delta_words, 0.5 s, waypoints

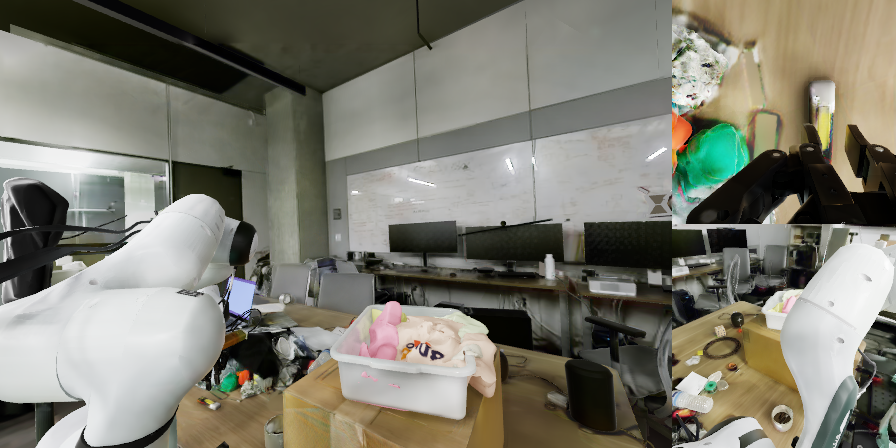R -456 524 968, 2 100 0, -51 1 -86, 23. Camera 602, 0 -1 100, 100 5 0

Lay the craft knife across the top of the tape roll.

R left 14 down 26 away 9 tipleft 1 open 1
